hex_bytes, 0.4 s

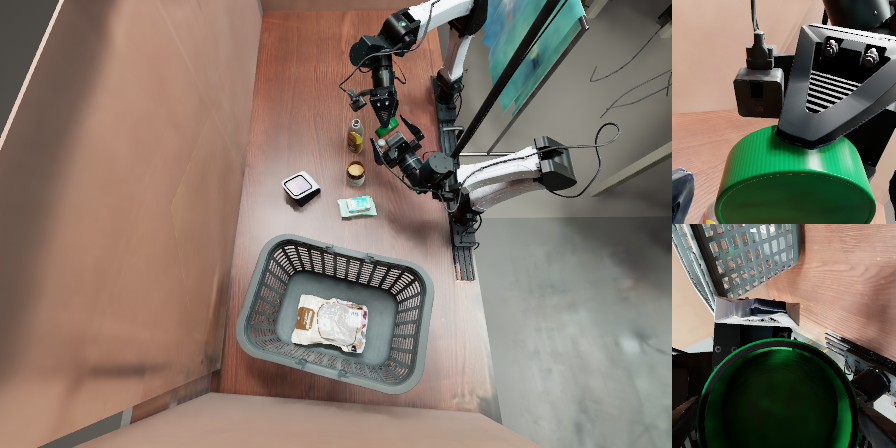R 131 752 569, 11 50 -86, 26 82 51, 67. L 134 753 552, -51 -12 85, 78 -49 40, 89. Camera 1072, -1 94 35, 100 1 0

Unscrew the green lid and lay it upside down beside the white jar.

80988E7A679783B76B5F38B1716554A6F7E184B002
